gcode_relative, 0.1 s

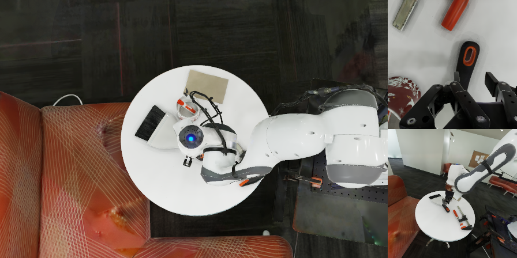R 611 48 73, -1 1 -100, 18 98 1, 46. Camera 578 179 1422, 3 -16 -99, -99 -15 -1

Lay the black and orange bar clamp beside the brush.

G91 G1 X-12.2 Y2.7 Z-0.2 A-0.1 B0.1 C3.8 S46.1
